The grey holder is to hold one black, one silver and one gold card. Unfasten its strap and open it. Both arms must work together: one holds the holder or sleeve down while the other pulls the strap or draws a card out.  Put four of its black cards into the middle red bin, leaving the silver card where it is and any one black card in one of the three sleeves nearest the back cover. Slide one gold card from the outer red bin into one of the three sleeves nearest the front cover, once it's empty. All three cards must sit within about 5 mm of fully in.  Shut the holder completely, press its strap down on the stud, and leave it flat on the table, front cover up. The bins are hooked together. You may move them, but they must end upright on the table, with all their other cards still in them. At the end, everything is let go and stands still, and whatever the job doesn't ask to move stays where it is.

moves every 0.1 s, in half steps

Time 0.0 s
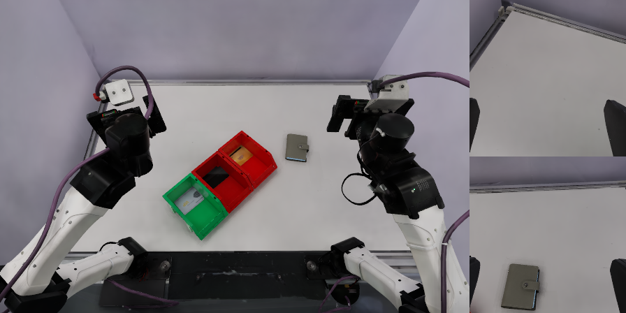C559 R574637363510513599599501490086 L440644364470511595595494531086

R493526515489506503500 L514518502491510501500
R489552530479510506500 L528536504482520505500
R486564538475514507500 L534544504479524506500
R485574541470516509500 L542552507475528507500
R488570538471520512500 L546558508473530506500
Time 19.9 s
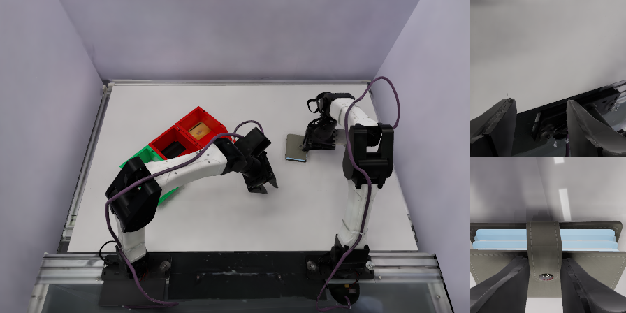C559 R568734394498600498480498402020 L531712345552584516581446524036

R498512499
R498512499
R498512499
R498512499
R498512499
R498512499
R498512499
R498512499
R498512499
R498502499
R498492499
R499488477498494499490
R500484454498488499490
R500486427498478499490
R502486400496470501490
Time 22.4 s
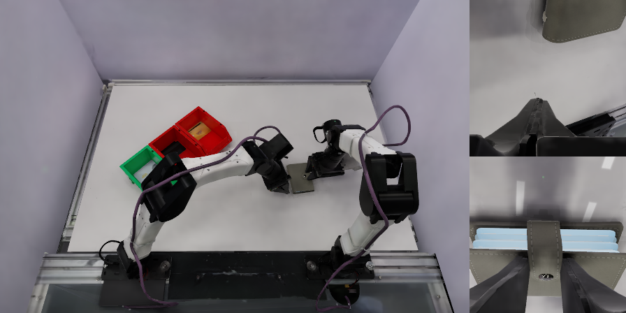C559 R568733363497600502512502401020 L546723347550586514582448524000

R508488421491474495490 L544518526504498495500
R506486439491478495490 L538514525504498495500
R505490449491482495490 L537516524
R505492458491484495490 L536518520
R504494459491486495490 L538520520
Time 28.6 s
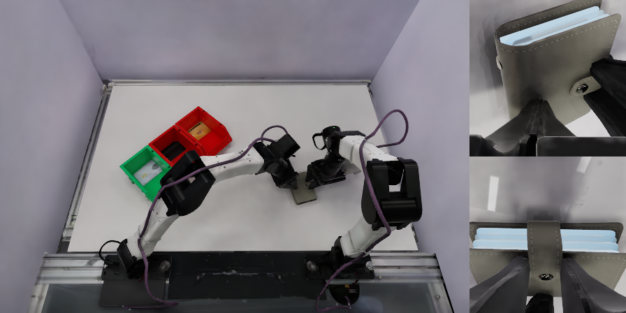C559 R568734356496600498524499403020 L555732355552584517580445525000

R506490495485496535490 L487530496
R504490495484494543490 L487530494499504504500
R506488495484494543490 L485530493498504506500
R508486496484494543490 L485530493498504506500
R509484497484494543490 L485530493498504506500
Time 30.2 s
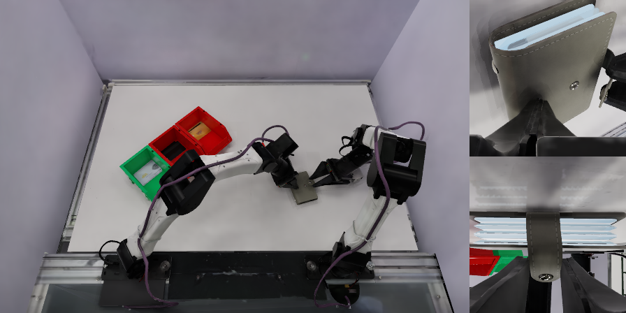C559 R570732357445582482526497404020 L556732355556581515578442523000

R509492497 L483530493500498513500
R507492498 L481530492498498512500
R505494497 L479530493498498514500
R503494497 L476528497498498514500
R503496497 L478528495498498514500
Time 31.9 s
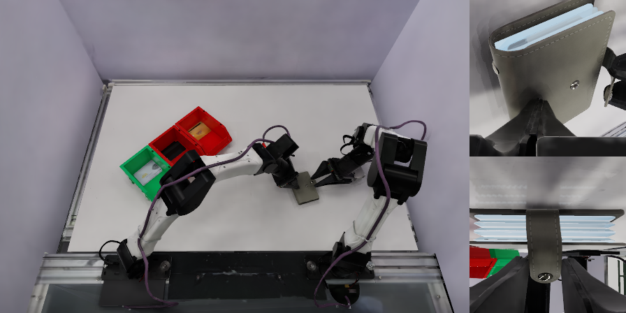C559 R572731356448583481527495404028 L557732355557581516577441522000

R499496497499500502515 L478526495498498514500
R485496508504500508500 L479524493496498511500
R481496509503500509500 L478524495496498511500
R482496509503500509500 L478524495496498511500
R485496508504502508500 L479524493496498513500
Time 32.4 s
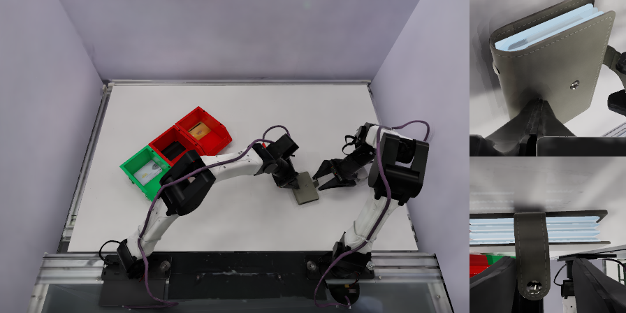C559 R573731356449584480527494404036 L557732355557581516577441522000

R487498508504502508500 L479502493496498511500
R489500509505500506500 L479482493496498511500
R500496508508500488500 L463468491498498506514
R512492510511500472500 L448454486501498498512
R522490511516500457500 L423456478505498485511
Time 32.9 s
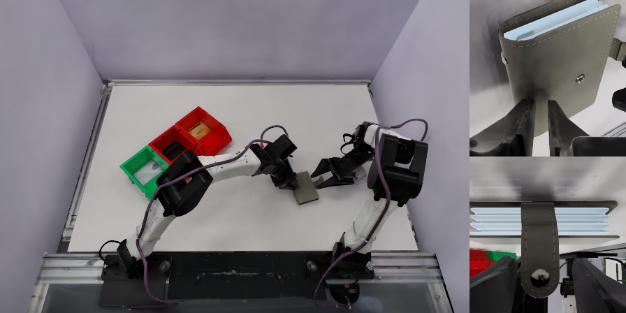C559 R571729357451585482528497404036 L552733353554582517579443522011

R531490510516502448500 L407460475506498473500
R530502505510504455500 L450440493510500461500
R535510502508506454500 L475412505519502445500
R537514503507508452500 L482412505522504438500
R535514502507508456500 L491412503521506439500
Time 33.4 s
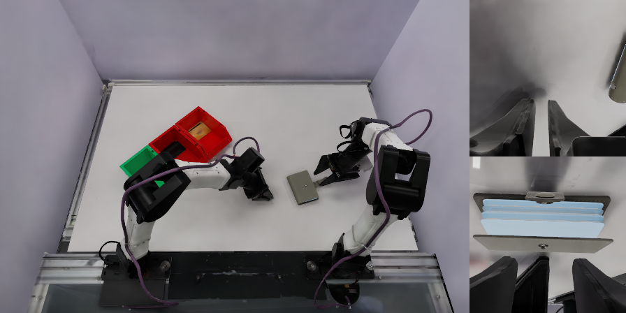C559 R574726357472595489529498404036 L531736347560578519574437525011

R530510505506506466500 L482410503519506439500
R525514506503508478500 L492408506521508439500
R524520505501508484500 L487408502521508439500
R519520506500506487500 L502408507520508450500
R517518505501506490500 L512406508519508453500
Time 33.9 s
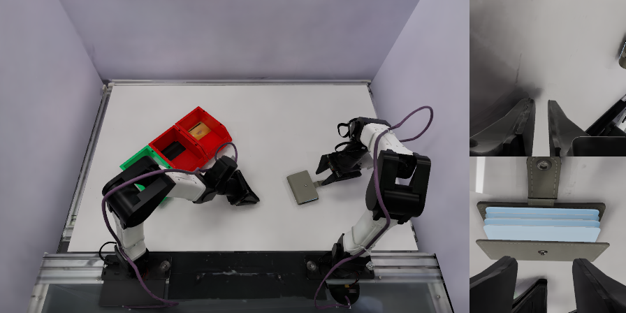C559 R575725358479597491528497404036 L521736345571566523562425523011

R513516504500504492500 L514406509518508455500
R510512501500504494500 L508408507518508455500
R506508502 L510406507517508457500
R502504501 L516406509517510457500
L519406508519510460500
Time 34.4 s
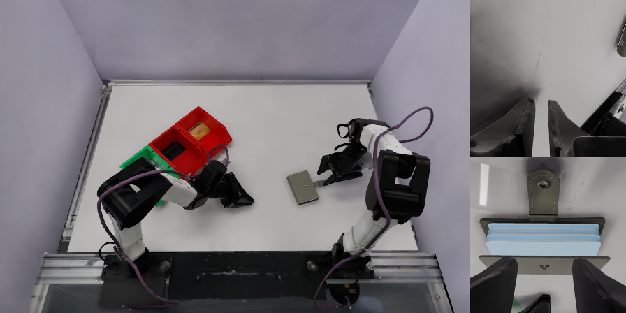C559 R577727358483598492526497403036 L517736344576559526555419522011

L519406508519510460500
L519406508519510460500
L520404510518510462500
L526406512518510464500
L532406512517510465500
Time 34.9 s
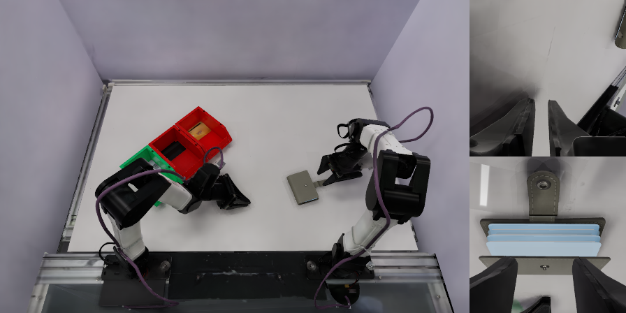C559 R577727358483598492526497403036 L514736343579555527551417521011

L534406513516510467500
L536406513516510467500
L536406513516510467500
L533408515516510469500
L531420514515508473500
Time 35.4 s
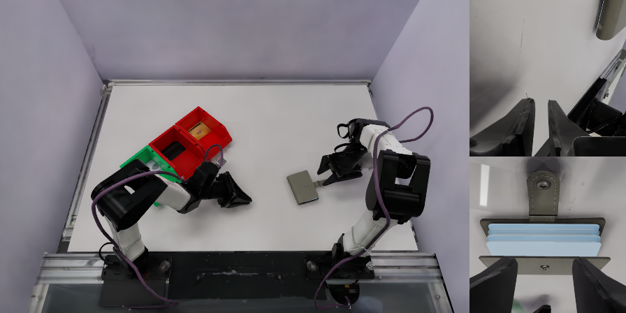C559 R577727358483598492526497403036 L515730343583549527546413517011

L526440512510506480500
L520464510507504485500
L514478509505502491500
L508490507
L503500505
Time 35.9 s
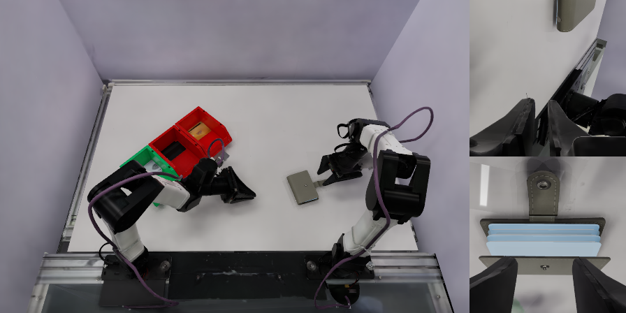C559 R577727358483598492526497403036 L518723344588540526539409512011

L501506503
L499508502
L497510501
L498510499
L498510499
L497510501
L498510499
L498508499
L497504501
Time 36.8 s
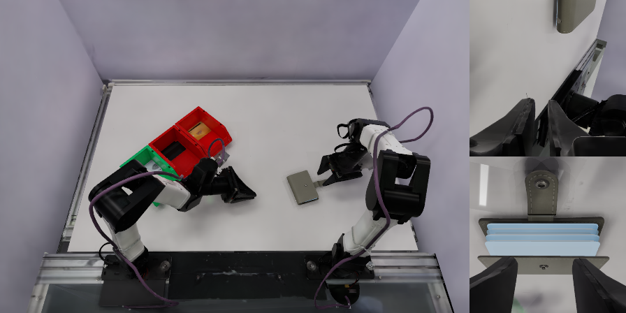C559 R577727358483598492526496403036 L518724344587541526539409512011

hold
hold
R496498501505484504540
R491496501508468507540
R485494500512454510538
R482494503515446513512
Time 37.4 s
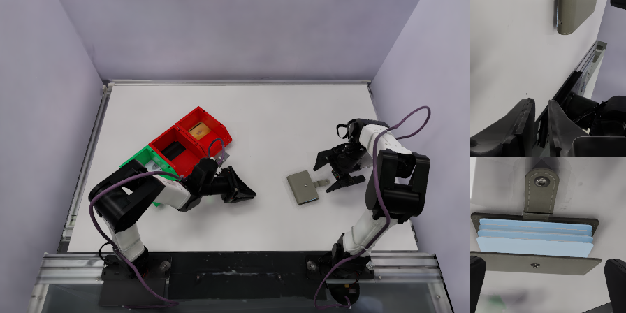C559 R577727357483598491534498406078 L518724345587541527539409512011

R479490506518442516508
R481488509520440517500
R481486513522438517500
R480482517522438515500
R481480519524438516500
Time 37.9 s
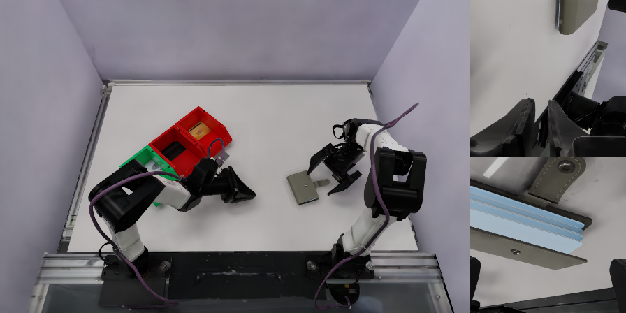C559 R574728355477597490562507422085 L518724344587541527539409513011

R481478521524440516500
R481478521524440518500
R481480519524440518500
R481480519524438518500
R480480519524438518500
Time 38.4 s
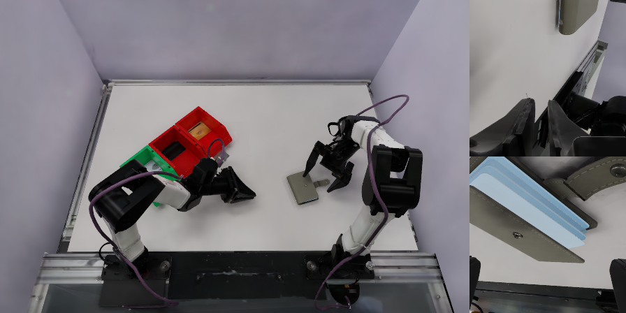C559 R571727355472595490585520451085 L518724345587541527539409513011

R480478519526438518500
R480478519526440518500
R480478519524440518500
R480478519523440520500
R479480521523440520500
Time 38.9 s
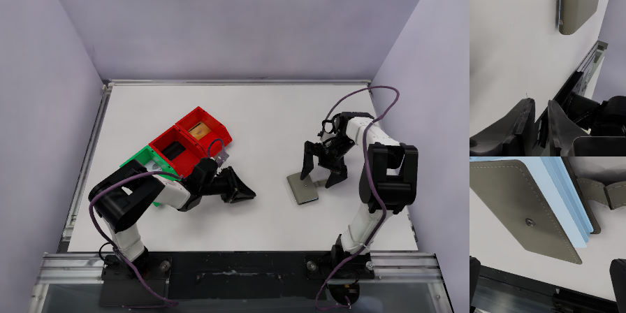C559 R569725356468594487594530485085 L518724345587541527539409513011

R478482516523440520500
R476486516523440520500
R474490517523440520500
R476498518520454517500
R480504519517470514500
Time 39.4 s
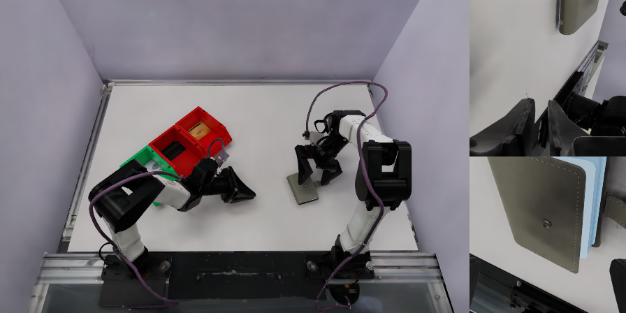C559 R566726355465592483591538517085 L518724345587541527539409513011

R484504518513484510500
R486508519512490510500
R484512518512494510500
R483518516510494507500
R483514514508496507500
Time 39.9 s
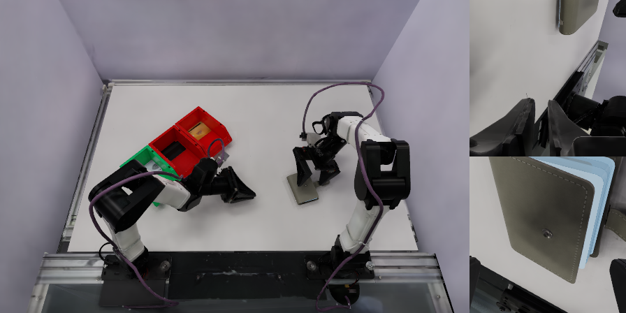C559 R566728355464592483590539521085 L518724345587541527539409513011

R485508516508496507500
R488504517508498507500
R488502517508498507500
R489500515508498507500
R489500515508498507500
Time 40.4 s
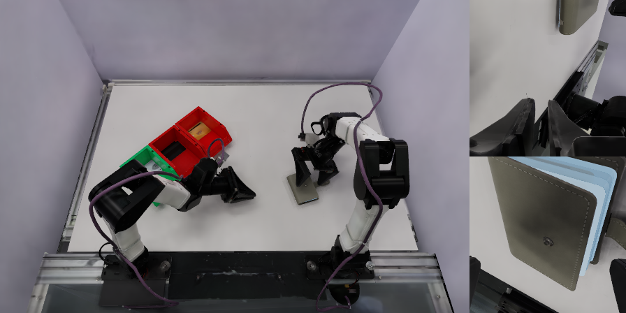C559 R565729356464592484589539522085 L518724345587541527539409513011

R490500513506498506500
R493500510505498506500
R496500505
hold
hold
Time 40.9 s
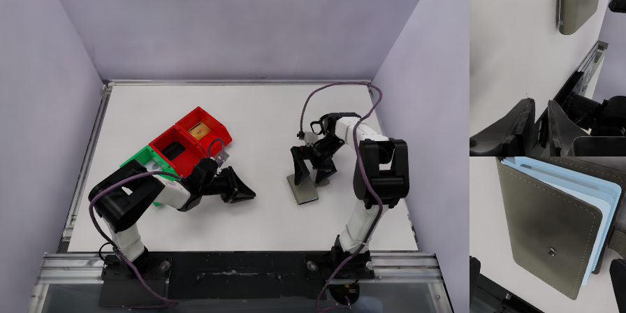C559 R564729357462591486588541524085 L518724345587541527539409513011

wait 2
R494498498
R489498496
R483498495
R477498493
R480494492
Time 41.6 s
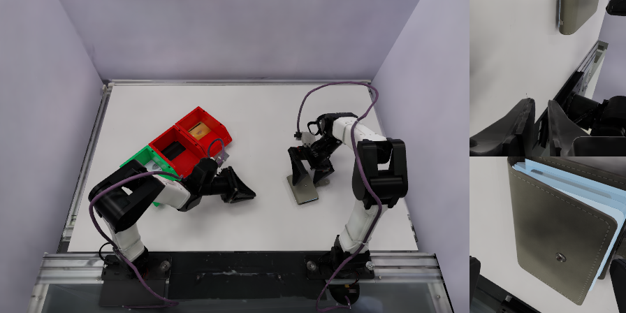C559 R561730357462591485587541527085 L518724345587541527539409513011

R483490493
R487480494501506498500
R485472493501506498500
R474458490497506510500
R464446487495506522500
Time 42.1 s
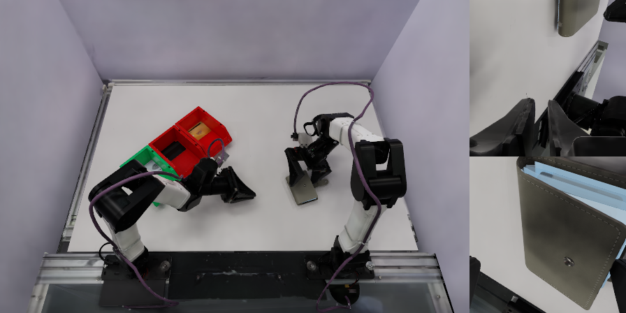C559 R559729356461591484587542526086 L518724345587541527539409513011

R449434482494508527500
R436424482494506527500
R421430479496506520500
R410440478500506513500
R432456483500506508500
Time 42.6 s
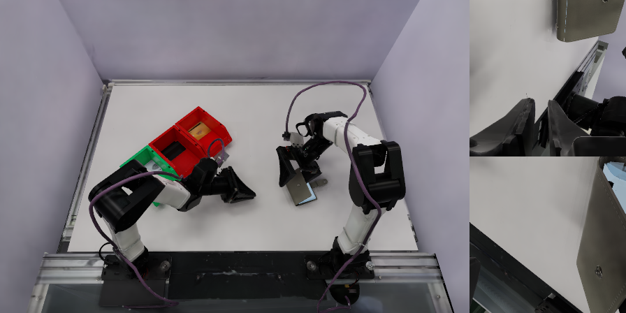C559 R547722352451585480581553526086 L518724345587541527539409513011

R442474486501508504500
R451490489501512503500
R453500490501512503500
R459498491501508503500
R465496498503508503500
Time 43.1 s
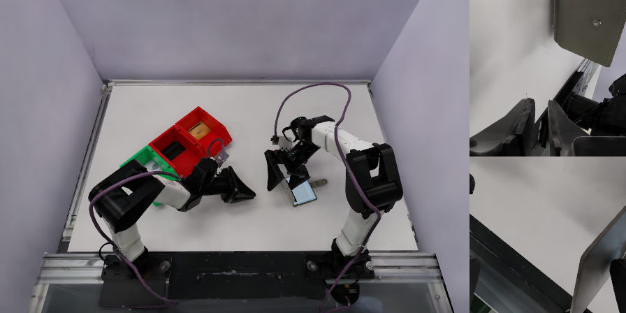C559 R538723349450584479581554524086 L518724345587541527539409513011

R472496502506508502500
R477500499504508501500
R478500497504508501500
R479498500504508501500
R481498500504506501500
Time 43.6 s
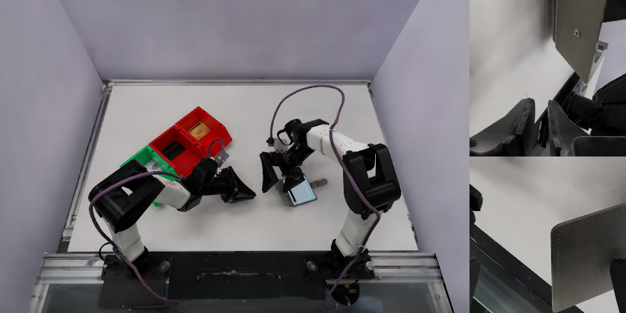C559 R535725348450584480581554523086 L518724345587541527539409513011

R481498500504506501500
R484498499504506501500
R490496499502506501500
R494492500502506501500
R495490503502506501500
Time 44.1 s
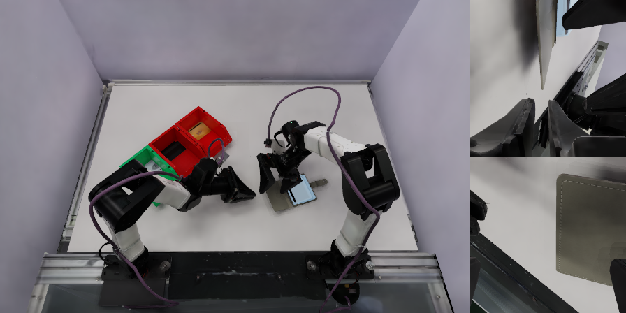C559 R533726348450584480581554523086 L518724345587541527539409513011

R495490503
R495490503
R497490501
R497490501
R500492500
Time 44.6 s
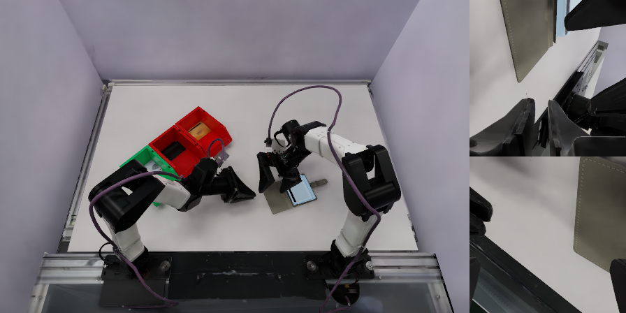C559 R532725348449584482581554522086 L518724345587541527539409513011

hold
hold
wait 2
R525486508504498489500
R548468515508498475500
R550466515508498475500
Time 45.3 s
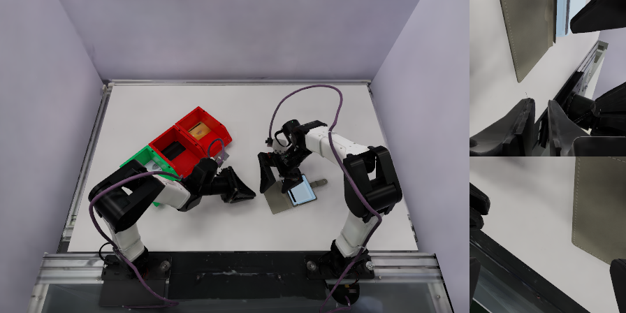C559 R534724348453586482584551521086 L518724345587541527539409513011

R567474527513498473460
R585492531513498471460
R588504527510498469460
R591516530510496469460
R590524532511494472460
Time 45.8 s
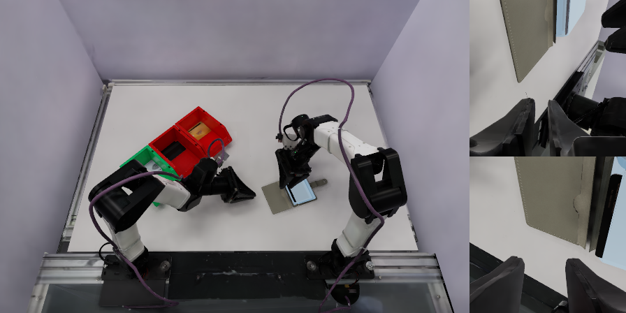C559 R545723351464593487590538523015 L518724345587541527539409513011

R586526533510494474473
R590534532508494475500 L529506507
R589540530506494475500 L556510515501500496500
R588546527504494474500 L577514522
R571542520503494478500 L569514519
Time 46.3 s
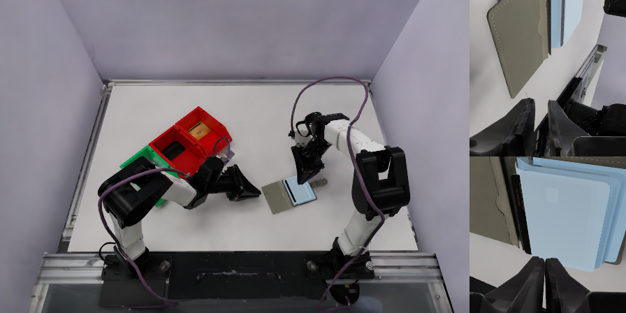C559 R559726356475596493593526524000 L524726347588541526539409511011

R549534511501492484500 L560512516499496496500
R532524506499492489500 L552506520500494494500
R522520505499494491500 L552508520500494494500
R520518502496496492500 L549510517499494496500
R518518502496498492500 L542508513499494496500
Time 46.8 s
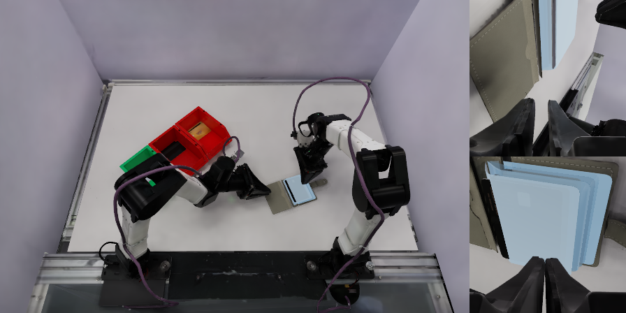C559 R561728357478597494594523526000 L531727349588539527537408511011

R519518500496498492500 L538506512499494496500
R516516501495498494500 L534508511
R512510502 L532508510
R506504500 L533508508
L531508508
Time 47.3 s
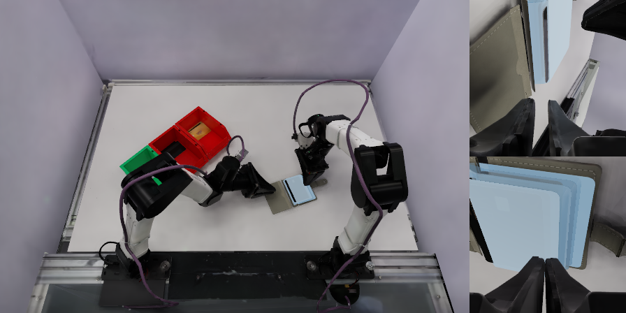C559 R564731357481598491594521527000 L535727351588538529536407511011

R499496502 L525508506
R497496501 L520510504
R497496501 L516510503
R497496501 L516510503
R497496501 L516510503
R497496501 L516510501
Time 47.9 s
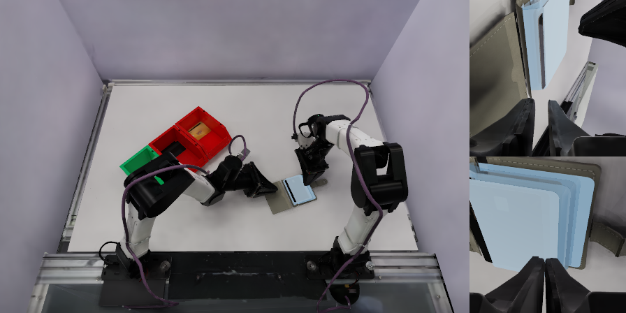C559 R564731357481598491594521527000 L537728351588538529536407511011

R497496501 L513508500
R497496501 L506504500
R497496501 L504498501
R499496502 L501496504
hold
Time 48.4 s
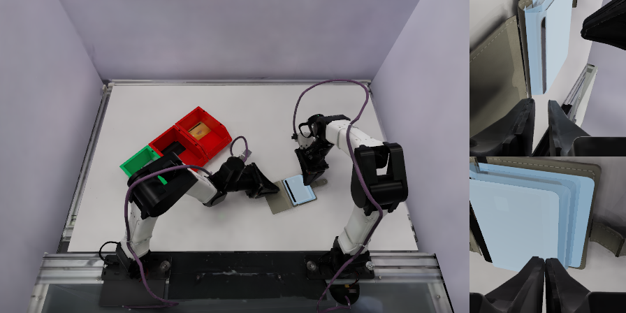C559 R564731357481598491594521527000 L538728351588538529535407512011

hold
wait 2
R497506497502498501500 L516498497
R498516493 L530496492500498500500
R496518492 L530496492
R498522493 L523512493
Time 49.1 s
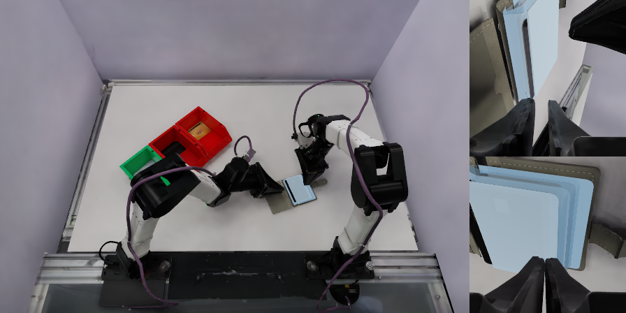C559 R564731357481598492594521527000 L542727350589536529534407511011

R499524491 L513526500
R500524492 L507528504
R499526491 L507522504
R499526491 L510510503
R499526491 L515506505
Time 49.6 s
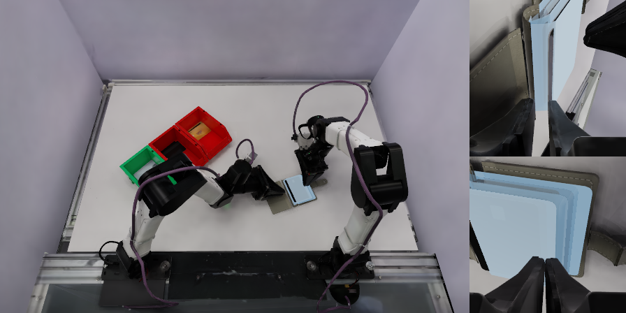C559 R564732358481598493594521527000 L543732351588538530536408513011

R499524491 L512504502
R497526491 L512506502
R497530489 L515504500
R497530489 L514502502
R498528487 L510502501
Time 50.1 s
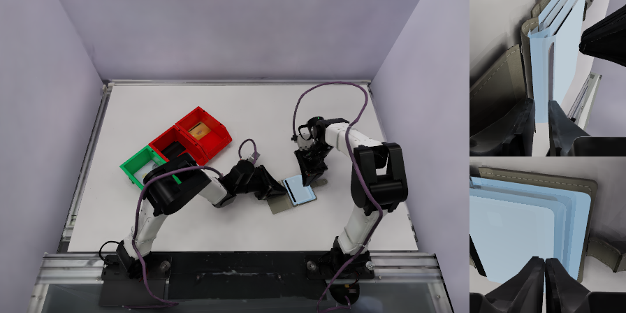C559 R564734358481598494594521528000 L546733352588537530535407513011

R497524489 L505500497
R497524489
R498522487
R498522487
R498522487494498498500
R498520485494498498500
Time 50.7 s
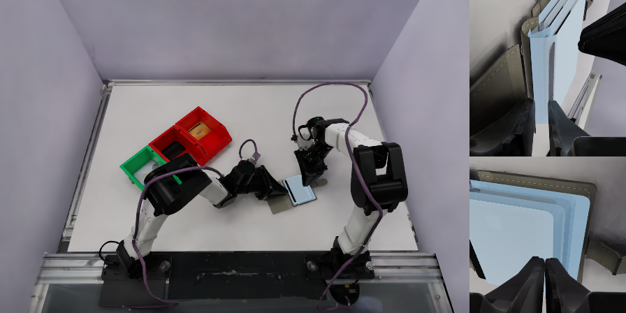C559 R564734358480598494594520528000 L546733351588537530535407513011

R498520485494498498500
R498520485494498498500
R498520485494498498500
R498520485494498498500
R498520485494498498500
R498520485494498498500
R498520485494498498500 L502500501
R498520485494498498500 L504502501
R498520485494498498500 L508502502
R498520485494498498500 L511504504
R498520485494498498500 L513508504
R498520485494498498500 L514512502
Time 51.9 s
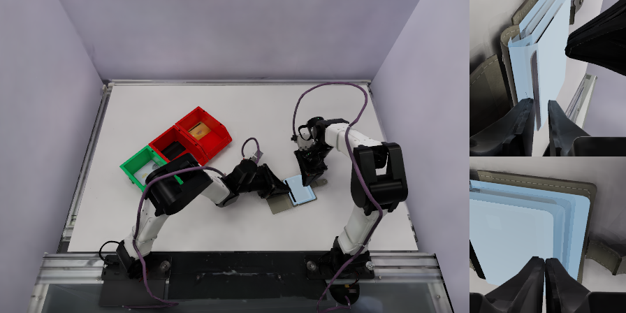C559 R564734358480598494594520528000 L549732352589535530534406511011

R498520485494498498500 L506514500
R498520485494498498500 L503514499
R498520485494498498500 L501514498
R498520485494498498500 L499514497
R498520485494498498500 L499514497
R498520485494498498500 L499514497
R498520485494498498500 L497514497
R498520485494498498500 L497512497
R498520485494498498500 L497512497
R498520485494498498500 L497512497
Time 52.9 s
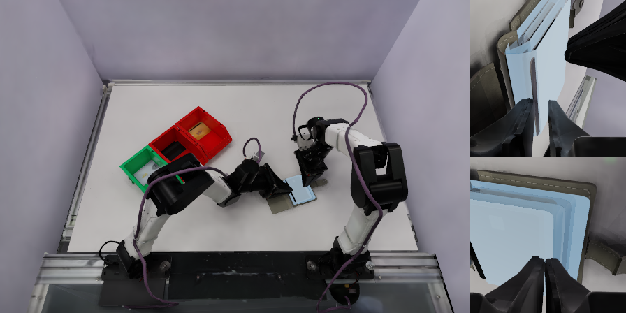C559 R564734358480598494594520528000 L550732353588536530534407512011

R498520485494498498500 L497512497
R498520485494498498500 L498504499
R498520485494498498500
R498520485494498498500
R498520485494498498500 L499498502501500498495
R498520485494498498500 L499498502500500500495
